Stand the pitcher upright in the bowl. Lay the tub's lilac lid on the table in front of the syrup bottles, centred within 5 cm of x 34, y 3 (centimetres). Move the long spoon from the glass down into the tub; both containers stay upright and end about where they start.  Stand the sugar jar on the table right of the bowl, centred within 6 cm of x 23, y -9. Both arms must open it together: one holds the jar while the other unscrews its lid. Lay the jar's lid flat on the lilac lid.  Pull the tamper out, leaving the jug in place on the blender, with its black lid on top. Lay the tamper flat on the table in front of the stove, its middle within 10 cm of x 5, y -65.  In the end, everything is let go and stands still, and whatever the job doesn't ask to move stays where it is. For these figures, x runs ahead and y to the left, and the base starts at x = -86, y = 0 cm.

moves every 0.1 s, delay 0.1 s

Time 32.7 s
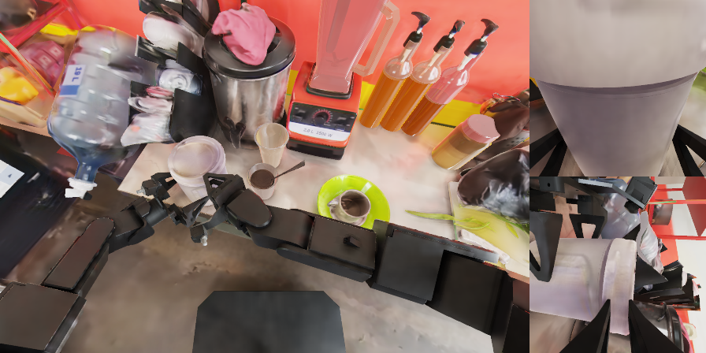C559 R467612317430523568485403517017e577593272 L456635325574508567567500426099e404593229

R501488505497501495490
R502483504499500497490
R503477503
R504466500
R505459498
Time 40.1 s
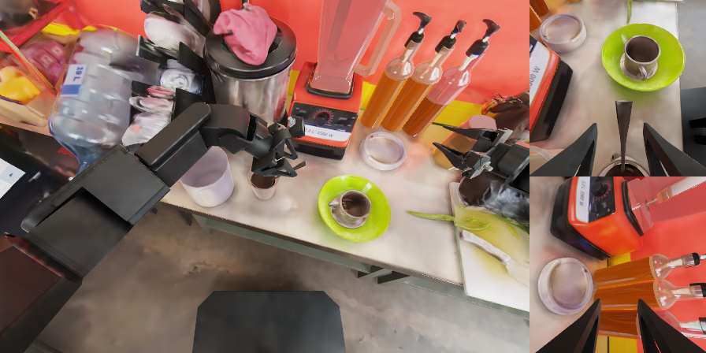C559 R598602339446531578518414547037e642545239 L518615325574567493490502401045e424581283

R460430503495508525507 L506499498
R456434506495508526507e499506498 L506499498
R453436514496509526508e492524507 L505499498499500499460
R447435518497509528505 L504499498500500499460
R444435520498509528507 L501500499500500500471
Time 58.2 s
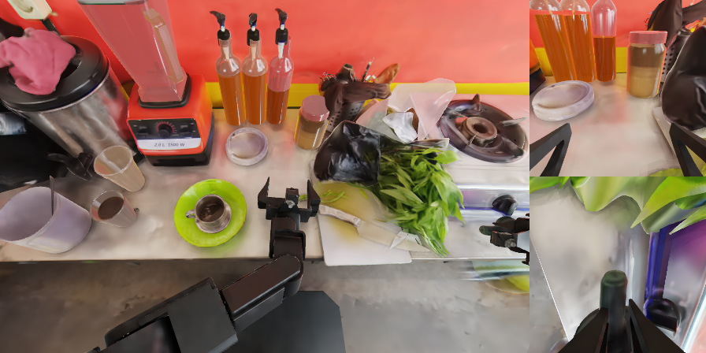C560 R636638292498585553505447585018e645526233 L515632324508507599600500492098e450608243

R507512497 Le499498506
R509504497 L502498500
R505501498 L499501497
R503501498 L499501497
R503501498 L500500497
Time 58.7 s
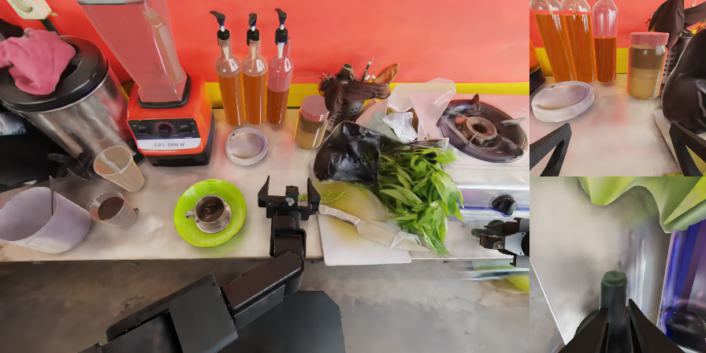C560 R637642293499584553506447584018e644532234 L515632325508507599600499492098e450608245

R503501497
R503501498
R502500498
hold
hold
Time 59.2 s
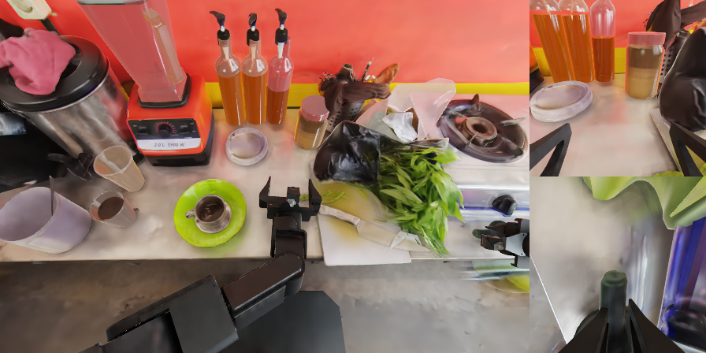C560 R637643293499585553505447585018e644532234 L516632324509507599600499492098e450608245

hold
hold
R500499500500500500519
R500499500500500500519
R500499500500500500516
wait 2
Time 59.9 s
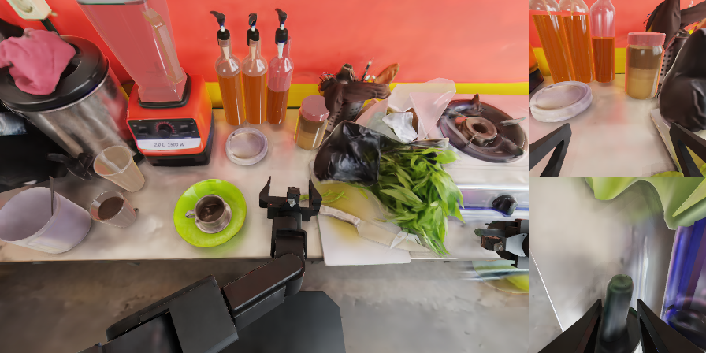C560 R637643292499585553505447585035e644531233 L516632324509507599600499492098e450608245

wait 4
R500486492
R499472483
R488452486498505503500
R475442495498510506500
R454443516500512510500
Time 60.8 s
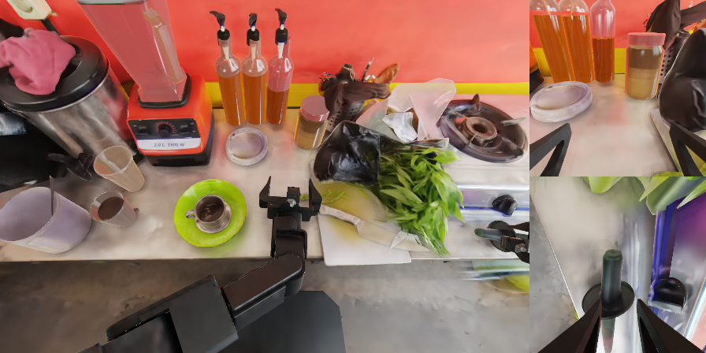C560 R640634288504585553509447584035e645522232 L516632324509507599600499492098e450608245

R446448531501514512500
R443446544504514513500
R446444543503515513500
R446447541503515512500
R443449542504514513500
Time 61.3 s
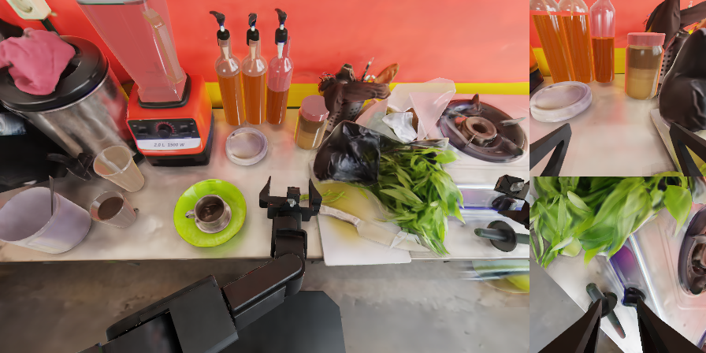C560 R620608298508589545546457577035e645513230 L516632324509507599600499492098e450608245

R439454542504514514505
R441455544504515513505
R436461544503516514509
R434465544504515514507
R431473543503514515513
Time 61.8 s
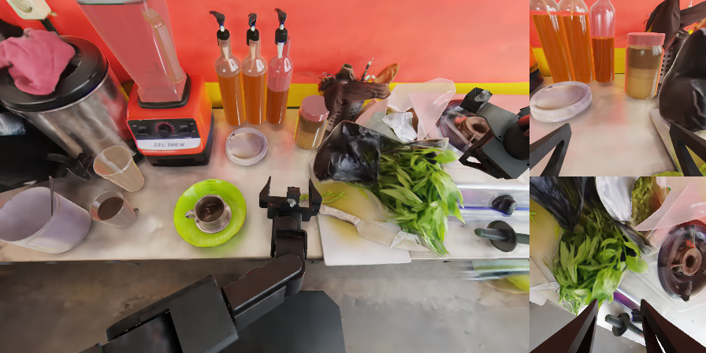C560 R598593315509590542574465558042e644532237 L516632324509507599600499492098e450608245

R433478542503514513510
R435486544503515511516
R437494542500515511512
R438502541499514510519e454495570
R442501542499513507513
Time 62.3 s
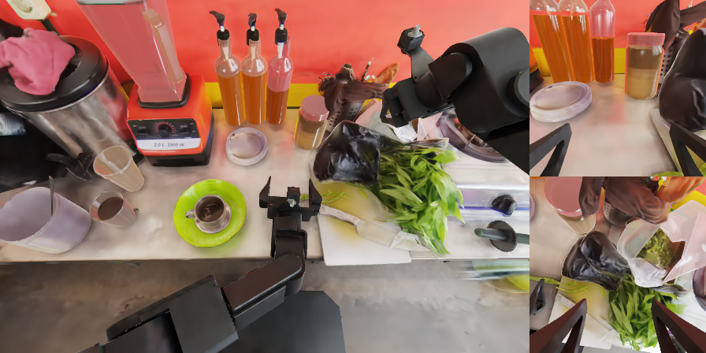C560 R563586337502591542595486527068e622558270 L516632324509507599600499492098e450608245

R444506541499514507519
R440509541499514508513
R453524540498511506513e447504535
R468535542500509504507e455505524
R490540530497506501500
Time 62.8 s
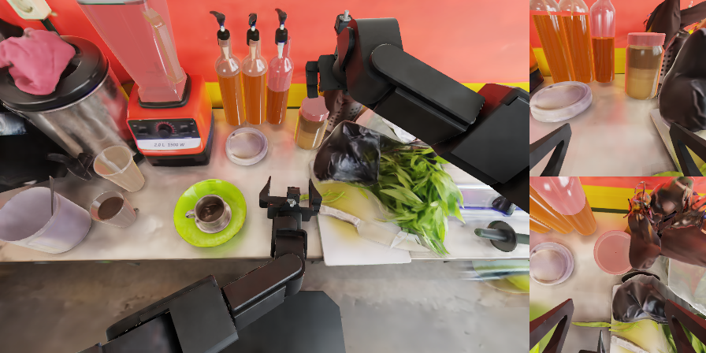C560 R536593358498590543600500505094e596560293 L516632324508507599600499492098e450608245

R500537520497504500500
R501521508498502500500
R499510499497501501500
R497498500
R496496501
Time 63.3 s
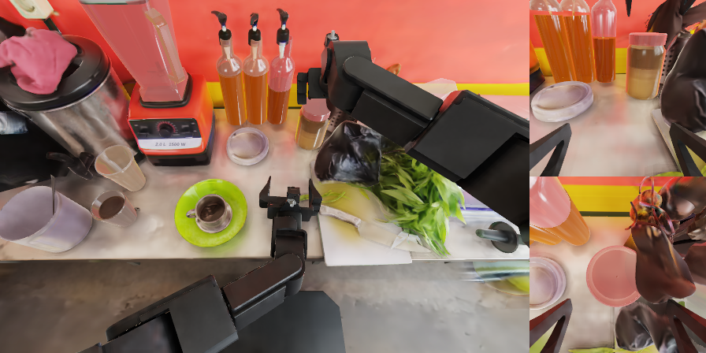C560 R536605365502591542600498499096e590563295 L516632324509507599600499491098e450608245

R496496501
R496496501
R497496502
R498497501
R499498500
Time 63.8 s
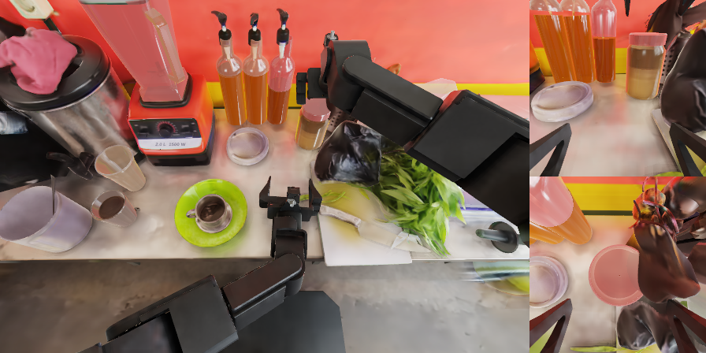C560 R535605364501591541600499500096e589563295 L516632324509507599600499491098e450608245

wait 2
R500503503500508500500
R500508506500516500500
R497513509500521499500
R499515510500524499500
R502521512500515499500
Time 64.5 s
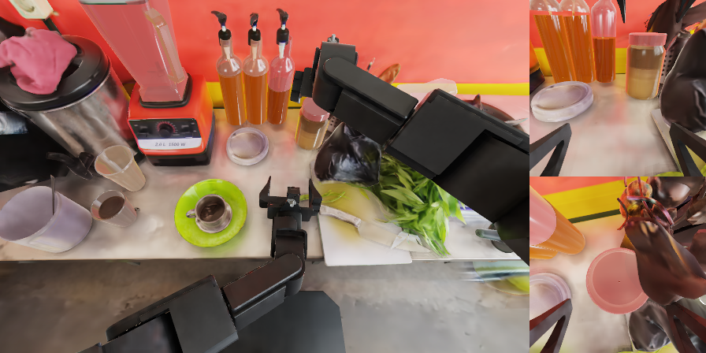C560 R534608366508591540598500480096e582565297 L516632324509507599600499491098e450608245

R506526513500506499500e484506500
R510523506498504499500e494505498
R509518500497502498500
R508517497497502498500
R507516494497501498500
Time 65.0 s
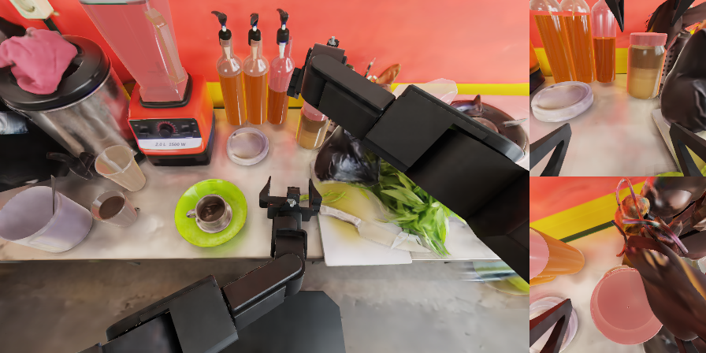C560 R534612373512590541594503466096e574566299 L516632324509507599600499491098e450608245

R506516493497501498500
R506516493497501498500
R506516493497501498500
R506516492497501498500
R506516492497501498460
R506516492497501498460
R504515491497500498460
